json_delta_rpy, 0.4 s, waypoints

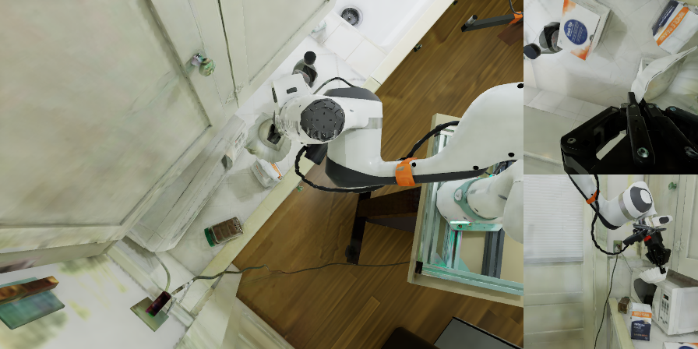R 624 -64 358, 22 -27 -94, 29 94 -20, 1. Camera 612 209 1201, 3 -14 -99, -98 -21 1

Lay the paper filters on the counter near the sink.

{"arm": {"position": {"x": -92.7, "y": -151.4, "z": 3.7}, "rotation": {"roll": -0.3, "pitch": -4.5, "yaw": -1.3}, "grip": 0.00}}
